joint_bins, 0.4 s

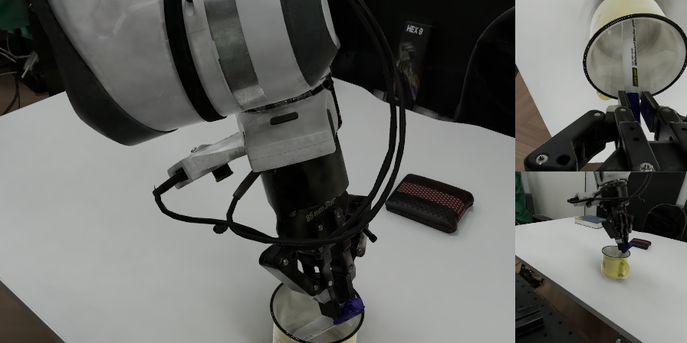R joints -24 10 10 -148 -57 151 131, 407 -139 117, -2 -38 -92, 100 -4 0, 15. Camera 92 -323 516, 61 55 -57, 67 -74 0

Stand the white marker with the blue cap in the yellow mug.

129 120 131 125 137 125 122 240
